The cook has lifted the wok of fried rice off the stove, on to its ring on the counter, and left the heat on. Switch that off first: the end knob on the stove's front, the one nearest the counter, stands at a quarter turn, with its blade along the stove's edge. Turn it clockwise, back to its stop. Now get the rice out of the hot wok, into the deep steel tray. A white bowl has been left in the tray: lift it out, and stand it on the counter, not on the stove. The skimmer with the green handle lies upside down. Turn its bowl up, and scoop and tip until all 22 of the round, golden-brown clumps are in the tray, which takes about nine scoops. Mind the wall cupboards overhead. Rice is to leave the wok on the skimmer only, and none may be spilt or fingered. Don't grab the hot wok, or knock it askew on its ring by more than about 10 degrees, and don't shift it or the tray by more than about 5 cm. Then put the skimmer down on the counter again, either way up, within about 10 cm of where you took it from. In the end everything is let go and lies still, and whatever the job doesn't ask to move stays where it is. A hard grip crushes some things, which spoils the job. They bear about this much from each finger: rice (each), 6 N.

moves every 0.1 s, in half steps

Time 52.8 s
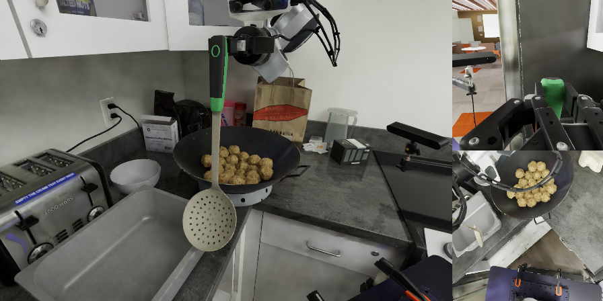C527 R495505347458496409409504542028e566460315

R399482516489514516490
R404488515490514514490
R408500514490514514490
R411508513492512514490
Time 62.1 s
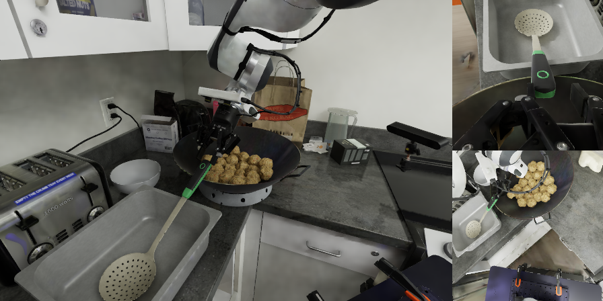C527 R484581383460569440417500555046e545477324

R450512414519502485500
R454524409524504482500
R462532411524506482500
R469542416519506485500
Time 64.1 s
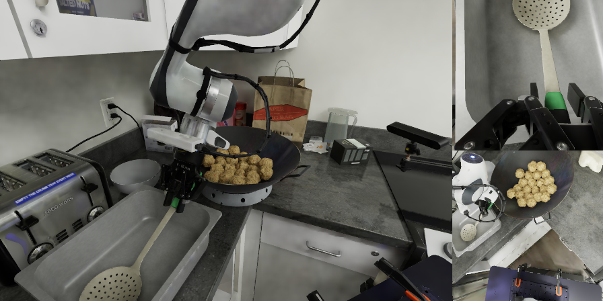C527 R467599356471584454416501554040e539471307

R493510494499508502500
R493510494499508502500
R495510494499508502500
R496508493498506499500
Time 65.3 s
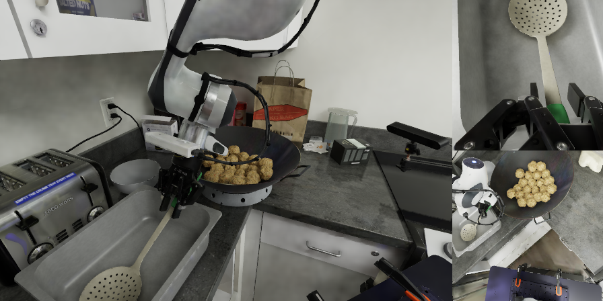C527 R464601352468582453417500556040e538471306

R478528462495488511500
R482526470497490512500
R490518485497492510500
R492514491498494508500
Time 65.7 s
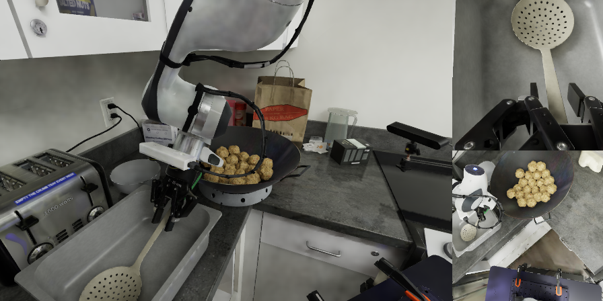C527 R461605346467580450415499553040e536473306

R495512496498494506500
R495512496498496506500
R492514498498496506500
R494510500500496506500
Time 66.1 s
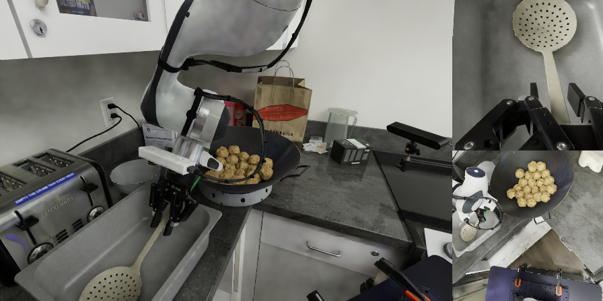C527 R461607345467579449415499553040e535474307

R494512500500496506492
R494512500500496506492
R495510503498496506494
R496506505499496504500
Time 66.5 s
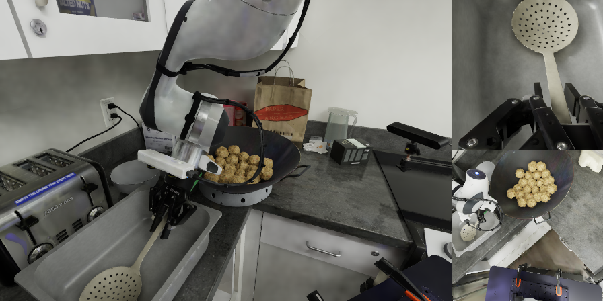C527 R460609344467579449415498553032e534475307

R498504508
R497500510501496504500
R495500509501496504500
R495500509501496504500
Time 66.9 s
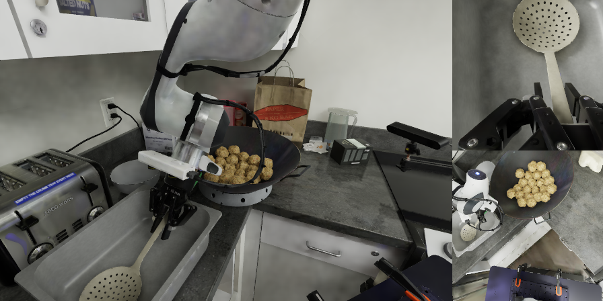C527 R460609344466579449415498553032e534475307

R496500507501496504468
R496500505499498502468
R497500503499498502471
R500500500500498500481
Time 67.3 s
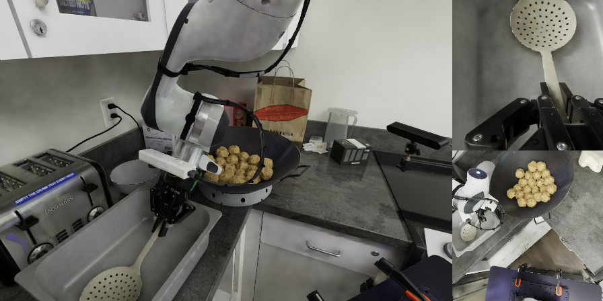C527 R460609345466579449414496552018e534475308

R502502501500498500483
R502502499498500499483
R502502499498500499483
hold
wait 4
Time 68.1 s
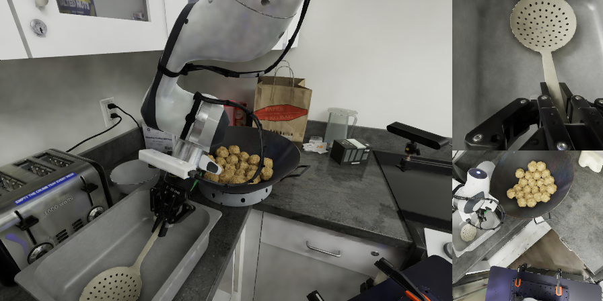C527 R460609345466578448414496551018e534475308

hold
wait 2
R505464504503500497490
R508426509504502493490
R516384517508504488490
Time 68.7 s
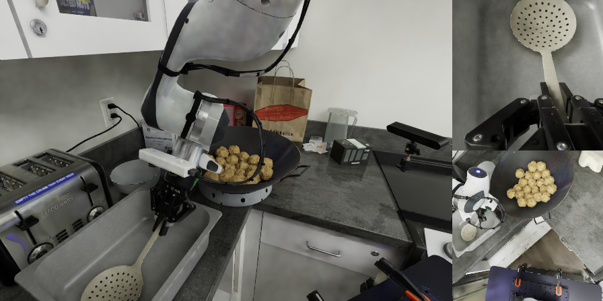C527 R460609345466579448414497551018e535475308

R521344521511506484490
R516358509508506488490
R530354511506508485490
R547358516506510481490
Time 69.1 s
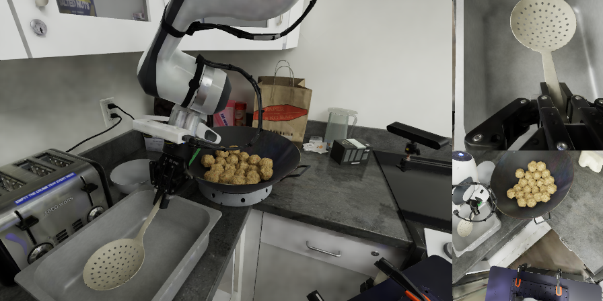C527 R462591351471584453416501554018e542467305

R567364528507512475490
R574362539506514473490
R574374541505516475490
R573386542507516475490
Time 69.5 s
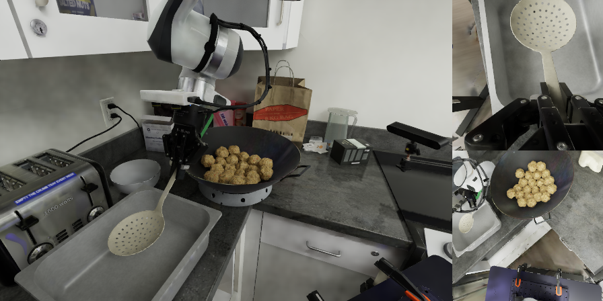C527 R472575359480588457420510559018e551461302

R579396549509520471490
R588398555510522465490
R592396563511524464490
R595394568511524462490
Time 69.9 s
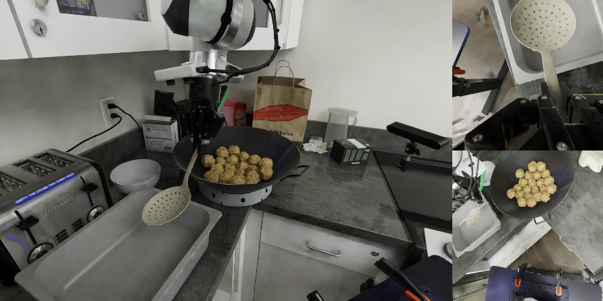C527 R484566368490592462427519566018e555459302

R588404562512524466490
R579414557513524470490
R573424551512522474490
R572432546513522477490
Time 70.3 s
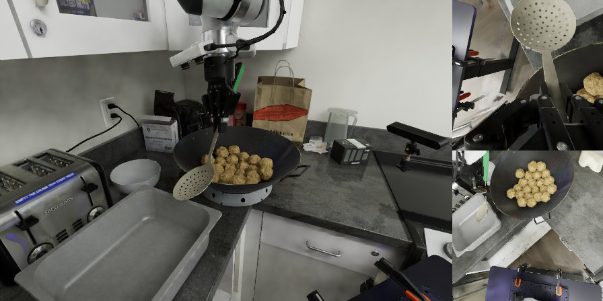C527 R498555379502595468440527576018e558458303

R574438545515524477490
R576440546515524477490
R577440544515524477490
R578440546517524478490
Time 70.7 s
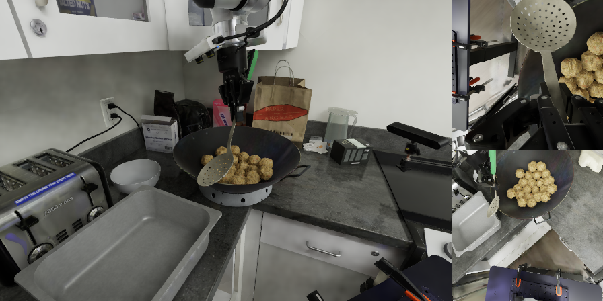C527 R509551388511596474453528584018e560458303

R576440546517524478490
R576442546519526478490
R578444546519526478490
R576448546519526478490
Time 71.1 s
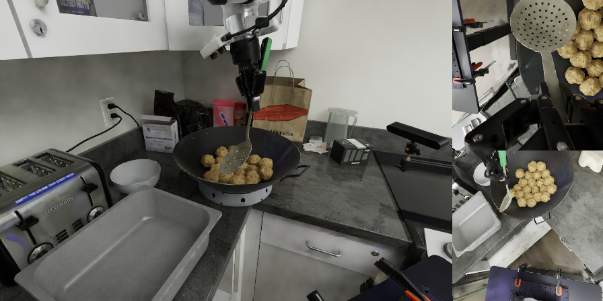C527 R521546396519596480467525591018e561458304

R578454546519524478490
R578460548521524479490
R579466549523524478490
R579472550524524476490
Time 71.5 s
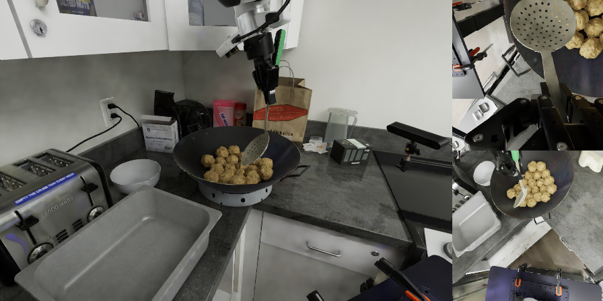C527 R534543403529595485481520596018e562458305

R578478554526524476490
R576484560528522477490
R574490566530522477490
R569494564529520479490
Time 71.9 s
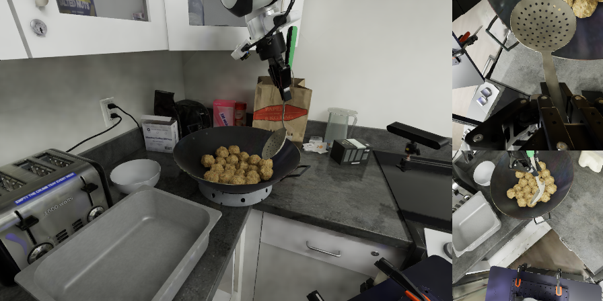C527 R545542409538592490494513599018e561458306

R548496550524514484490
R539498545520510487490
R532498541520508489490e507500506
R530496538520506489490e509498505
